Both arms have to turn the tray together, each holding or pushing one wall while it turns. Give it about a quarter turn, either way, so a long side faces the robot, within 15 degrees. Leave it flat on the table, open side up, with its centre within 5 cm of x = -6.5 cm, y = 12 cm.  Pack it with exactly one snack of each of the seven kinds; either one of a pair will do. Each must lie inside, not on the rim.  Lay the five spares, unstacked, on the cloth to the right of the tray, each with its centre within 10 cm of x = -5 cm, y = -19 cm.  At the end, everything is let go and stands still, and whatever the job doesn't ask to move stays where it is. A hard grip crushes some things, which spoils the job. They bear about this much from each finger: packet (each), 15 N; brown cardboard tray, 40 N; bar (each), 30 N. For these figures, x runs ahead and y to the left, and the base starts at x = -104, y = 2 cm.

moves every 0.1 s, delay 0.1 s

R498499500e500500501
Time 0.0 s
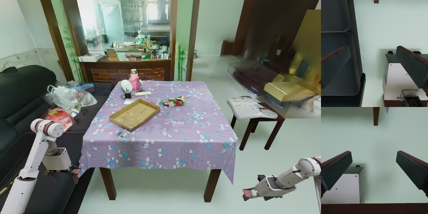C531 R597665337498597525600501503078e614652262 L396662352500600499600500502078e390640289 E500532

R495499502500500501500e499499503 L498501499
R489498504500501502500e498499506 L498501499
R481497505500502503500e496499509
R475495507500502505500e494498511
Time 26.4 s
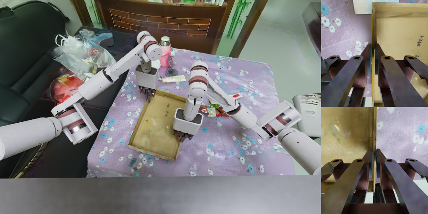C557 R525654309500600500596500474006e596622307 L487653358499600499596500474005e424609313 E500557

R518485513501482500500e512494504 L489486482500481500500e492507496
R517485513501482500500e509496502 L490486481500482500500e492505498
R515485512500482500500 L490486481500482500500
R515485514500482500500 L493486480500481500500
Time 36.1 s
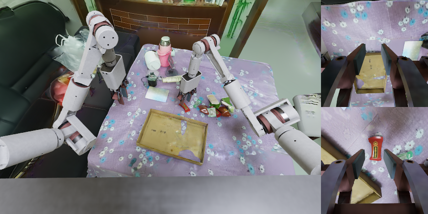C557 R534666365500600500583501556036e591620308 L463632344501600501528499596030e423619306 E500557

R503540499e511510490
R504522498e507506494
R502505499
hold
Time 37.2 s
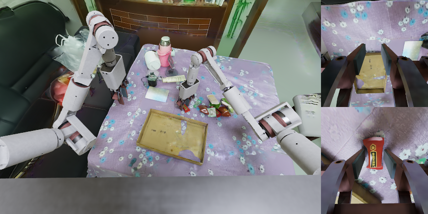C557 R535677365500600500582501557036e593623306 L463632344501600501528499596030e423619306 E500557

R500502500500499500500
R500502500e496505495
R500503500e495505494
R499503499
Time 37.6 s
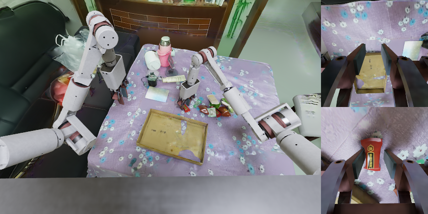C557 R535678366500600500582500557036e593623305 L463632344501600501528499596030e423619306 E500557

R500500500
hold
hold
hold
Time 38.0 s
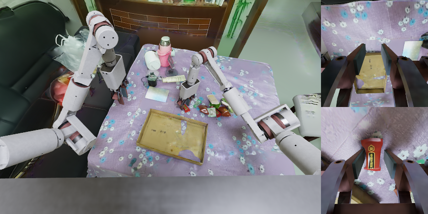C557 R535678366500600500582500557037e592624305 L463632344501600501528499596030e423619306 E500557

R500498500500500500495
R500494500500500500495
R500496500500500500495
R500499500500500500495
R500500500500500500495
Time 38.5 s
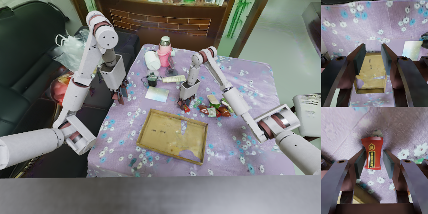C557 R536678365500600500582500557032e592624305 L463632344501600501528499596030e423619306 E500557

R500499500500500500495
R500499500500500500495
R499500500500500500495
R500500499500500500495
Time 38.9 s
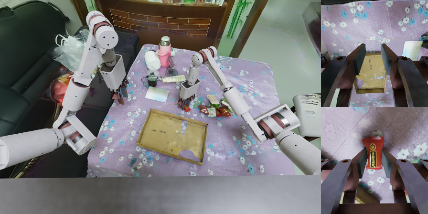C557 R536678365500600500582500557027e592624305 L463632344501600501528499596030e423619306 E500557

R500500499500500500495
R500500500500500500495
R500499500500500500508
R500487500500500500506
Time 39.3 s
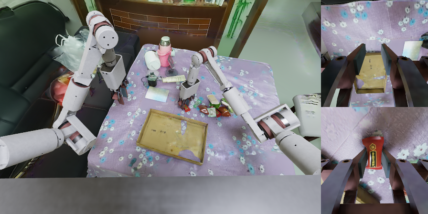C557 R535677365500600500582500557026e592623306 L463632344501600501528499596030e423619306 E500557

R500475500
R496466488501507500500
R492462475501513500500
R488466466500514501500
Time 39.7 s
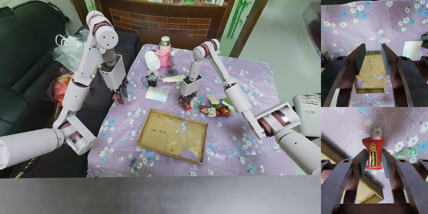C557 R534664360501600500588500548026e590623306 L463632344501600501528499596030e423619306 E500557

R487471461500515501500
R487473459500515501500e478512485
R486472459500514501500e474510486
R490484475500508501500
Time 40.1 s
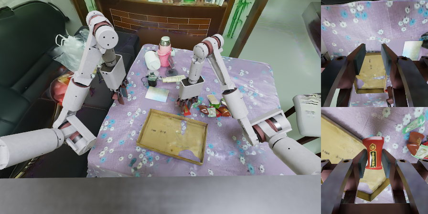C557 R531654345500600499596500529026e585625303 L463632344501600501528499596030e423619306 E500557

R496496494
hold
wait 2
R498507494501501499500e502504496
R493525480501504499500e507514485
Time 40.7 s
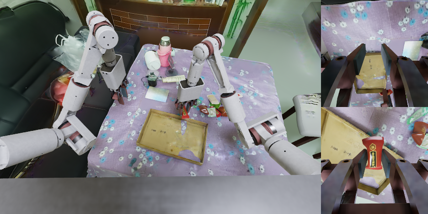C557 R528652340500600500597500524026e583629298 L463632344501600501528499596030e423619306 E500557

R489544461501506499500e513525472
R487552446500507500500e517529464
R487548443498506500500e516525465
R492532458498503500500e510516476
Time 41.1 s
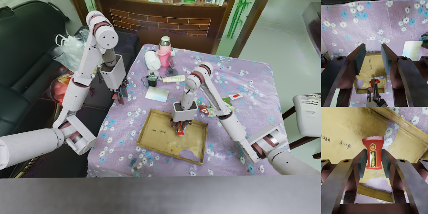C557 R523669324500600501599500515026e587636290 L463632344501600501528499596030e423619306 E500557

R497513482e505507489
R500502496
hold
hold
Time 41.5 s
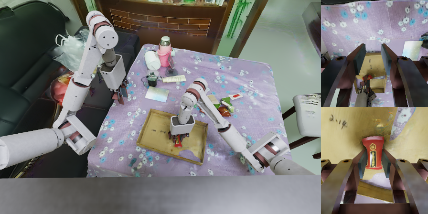C557 R522675316500600499599500514026e589639284 L463632344501600501528499596030e423619306 E500557

hold
R500499500500500500514
R500498500500500500509
R500486500500500500506
R500474500
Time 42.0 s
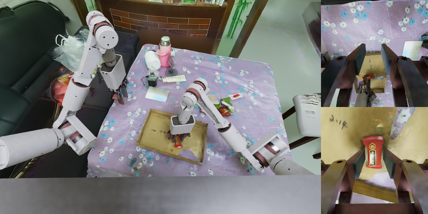C557 R523674316500600499599500514035e588639285 L463632344501600501528499596030e423619306 E500557

R502462507500508500500
R506456513500516500500
R512461525501518501500
R518469533501518501500
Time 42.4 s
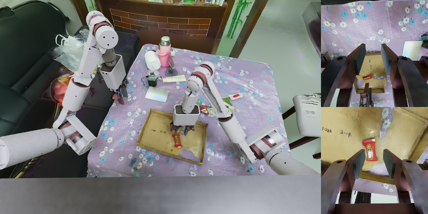C557 R525657321499600499600501496035e584633293 L463632344501600501528499596030e423619306 E500557

R522471536500518500500
R522472537500518500500
R512483522501511500500
R503494506
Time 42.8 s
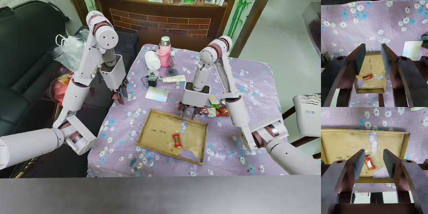C557 R532647334499600500596501474035e584628299 L463632344501600501528499596030e423619306 E500557

hold
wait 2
R503503508499502500500e505498502
R512513530499507500500e516494508
R526524555499514500500e529489513
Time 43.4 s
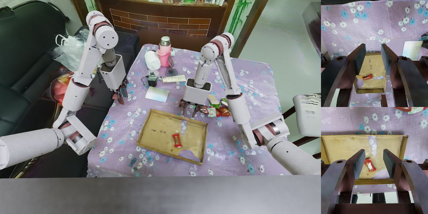C557 R534649340499600499595501468035e587626302 L463632344501600501528499596030e423619306 E500557

R540530570499519499500e536485516
R551531572500521499500e537482516
R551526561501520500500e533484512
R537516538500513500500e522489507
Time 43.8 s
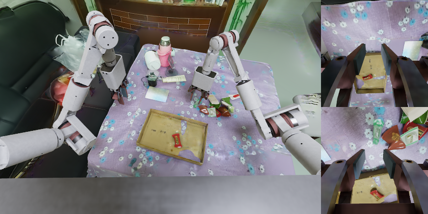C557 R549661366499600500584501445035e598621307 L463632344501600501528499596030e423619306 E500557

R516505514500505499500e509494504
R504500502
hold
hold
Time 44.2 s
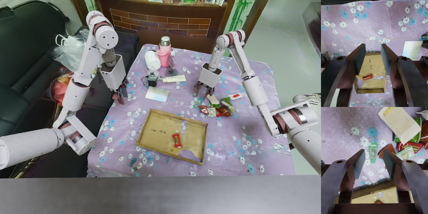C557 R556664373500600500579500438035e603619309 L463632344501600501528499596030e423619306 E500557

hold
R501514502e504502498
R503540506e510506493
R506546505e511506492
R506525500e507503495
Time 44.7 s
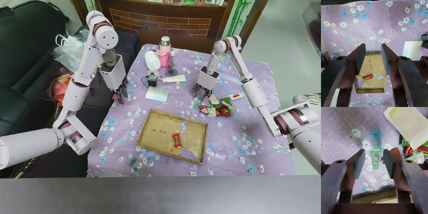C557 R557675375499600500579501439035e605620308 L463632344501600501528499596030e423619306 E500557

R503505499
hold
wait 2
R500500500500500500495
R500499500500500500495
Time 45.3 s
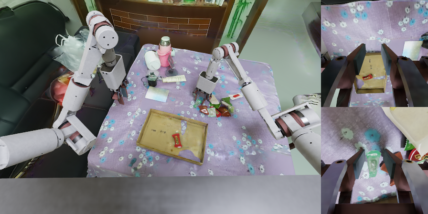C557 R557677374500600500579500439035e606621307 L463632344501600501528499596030e423619306 E500557

R500499500500500500495
R500500500500500500495
R500500500500500500495
R500499500500500500495
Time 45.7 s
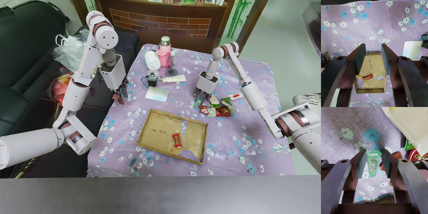C557 R557677374500600500579500439028e606621307 L463632344501600501528499596030e423619306 E500557

R500499500500500500495
R500500500500500500495
R500500500500500500495
R500500500500500500495
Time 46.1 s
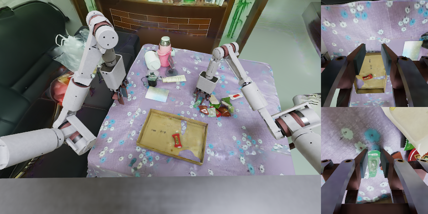C557 R557677374500600500579500439022e607621307 L463632344501600501528499596030e423619306 E500557

R500500500500500500495
R500487500500500501495
R500475500500500501506
R492466490500494500500
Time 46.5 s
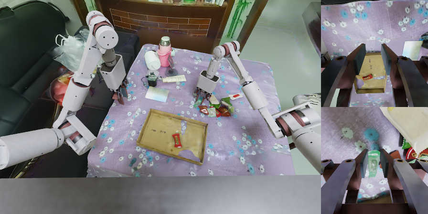C557 R557673374499600499579500439022e607620308 L463632344501600501528499596030e423619306 E500557

R484462479500488500500
R479465472501486500500
R476470467501485500500e485505498
R474471465500485500500e480506497
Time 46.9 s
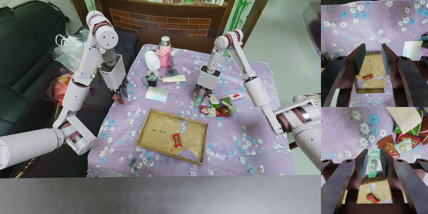C557 R552659364500600499588500452022e605618309 L463632344501600501528499596030e423619306 E500557

R472472464500486501500
R473472465501486501500
R474472465501486500500
R473471465500485500500
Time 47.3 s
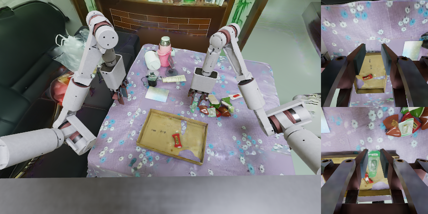C557 R540646347500600499597500474022e596619309 L463632344501600501528499596030e423619306 E500557

R473471465500485500500
R484483480501492501500e479500499
R494495495e490503497
hold
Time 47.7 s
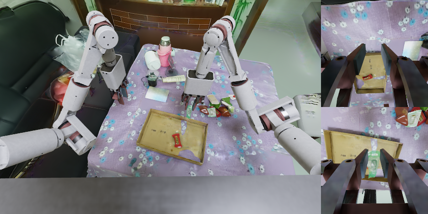C557 R533638338499600500599501487022e589618310 L463632344501600501528499596030e423619306 E500557

hold
hold
R498521501499498500500e504509492
R495570500499494500500e515531471
R497607493500492499500e524545453
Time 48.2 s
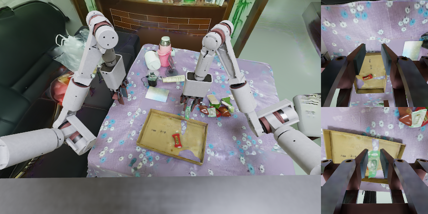C557 R531646339498600501599502490022e590621307 L463632344501600501528499596030e423619306 E500557

R502591485499493498500e520537457
R504542489499497498500e509516479
R502509497
hold
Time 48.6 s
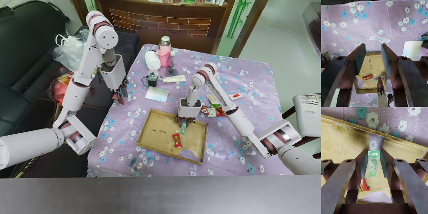C557 R531674335500600499600500498022e597633294 L463632344501600501528499596030e423619306 E500557

hold
hold
R500499500500500500514
R500498500500500500510
R500486500499500501506
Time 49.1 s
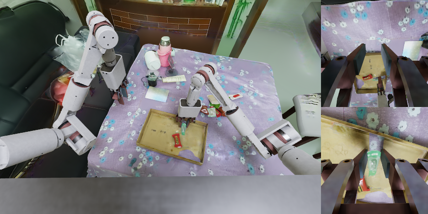C557 R531674335500600500600500498032e596632295 L463632344501600501528499596030e423619306 E500557

R500474500
R506463503500492500500
R512456505501484500500
R524460511501482501500
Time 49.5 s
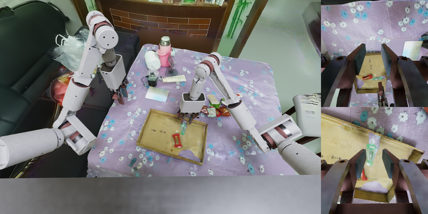C557 R534660335499600498600501509032e598628300 L463632344501600501528499596030e423619306 E500557

R536469514501482500500
R542473515501482500500
R542472515500482500500
R525483509500491500500
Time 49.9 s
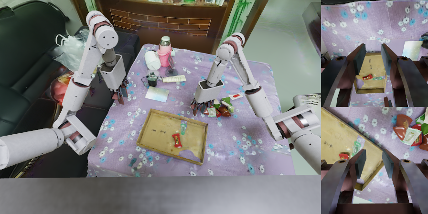C557 R550648341499600498593501538032e607621306 L463632344501600501528499596030e423619306 E500557

R508495504e501500499
Re495503498
hold
hold
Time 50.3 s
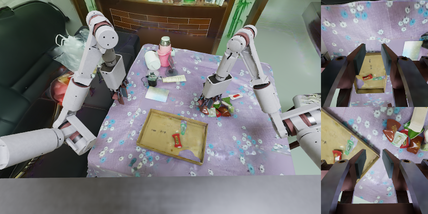C557 R552646343499600499592501538032e610619307 L463632344501600501528499596030e423619306 E500557

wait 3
R501500501e501500500
R506503503500497500500e505501498
R513506506500493500500e510502495
R521509510499492500500e516502493
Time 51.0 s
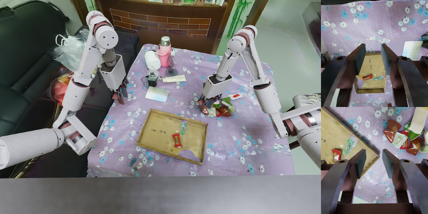C557 R553647343499600499590501543032e612620307 L463632344501600501528499596030e423619306 E500557

R527512512499490501500e521502491
R532514513500488501500e525502488
R538515513500487500500e526502487
R541515513500486500500e527501486
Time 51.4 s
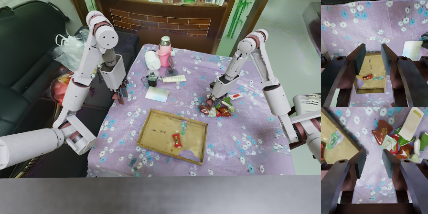C557 R567653349498600499580502560032e622621302 L463632344501600501528499596030e423619306 E500557

R543515513500486500500e528501485
R545515512500486500500e527500484
R545514510500487500500e526500484
R543512508501488499500e524499485
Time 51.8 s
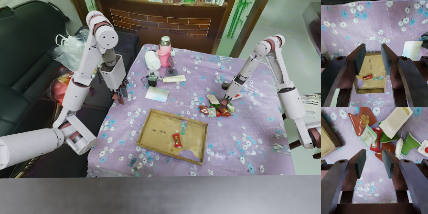C557 R584659355498600499564502577032e632621296 L463632344501600501528499596030e423619306 E500557

R539510506501489499500e521498486
R533508504500491499500e517498489
R525506503500494499500e512498492
R515503502500497499500e507499495
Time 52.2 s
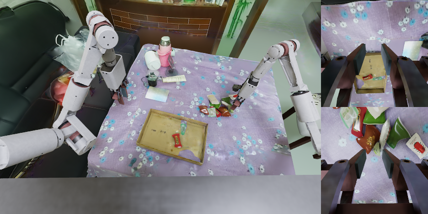C557 R598663357499600500553500585032e639620292 L463632344501600501528499596030e423619306 E500557

R506501500e503499498
hold
hold
hold
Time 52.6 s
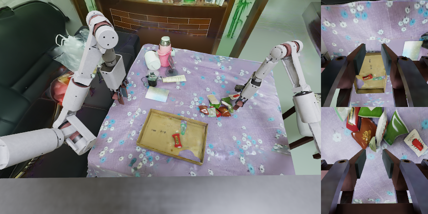C557 R599663357500600500552500585032e640621291 L463632344501600501528499596030e423619306 E500557

hold
R500509500e501503496
R500526499500498500500e502508489
R500530496e502509487
R500516496e502505492
R500504499
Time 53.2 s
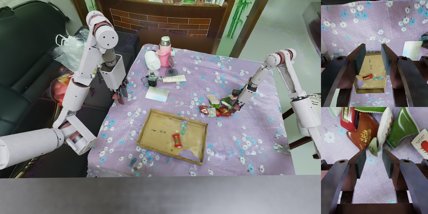C557 R599671357500600500551500586032e641623288 L463632344501600501528499596030e423619306 E500557

hold
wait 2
R500499500500500500495
R500499500500500500495
R500500500500500500495
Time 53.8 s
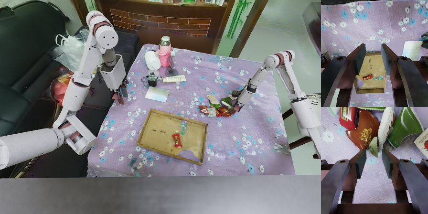C557 R599672356500600500551501586029e641623287 L463632344501600501528499596030e423619306 E500557

R500500500500500500495
R500499500500500500495
R500499500500500500495
R500500500500500500495
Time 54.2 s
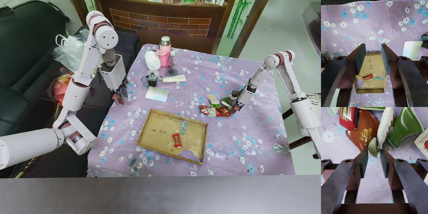C557 R599672356500600500551501586023e641623287 L463632344501600501528499596030e423619306 E500557

R500500500500500500495
R500500500500500500495
R500500500500500500495
R500500500500500500495
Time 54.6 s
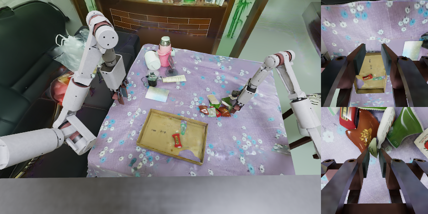C557 R599672356500600500551501586016e641623287 L463632344501600501528499596030e423619306 E500557

R500499500500500500495
R500499500500500500495
R500500500500500500495
hold
